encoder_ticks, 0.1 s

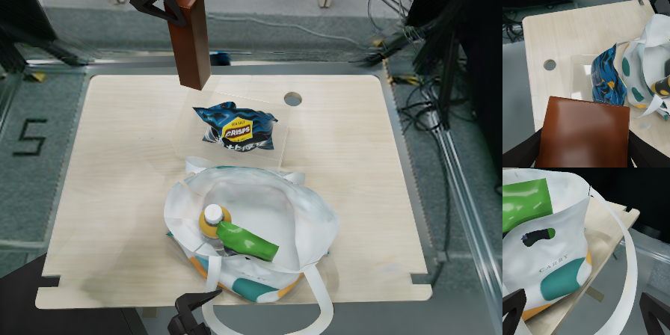R joints 2 6 -2 -112 -6 0 42, 443 -237 103, 93 -1 -36, 0 -100 1, 99. L joints 87 -38 -72 60 88 -24 -64, 636 203 339, 43 -49 -76, -72 -69 4, 51. Camera 436 -279 747, 27 37 -89, 83 -56 3
2069,2114,2023,770,1979,2051,2520,99,3034,1620,1233,2735,3044,1780,1317,51

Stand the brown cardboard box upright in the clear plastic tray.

2069,2114,2023,770,1979,2051,2520,99,2999,1611,1225,2757,3021,1784,1349,41
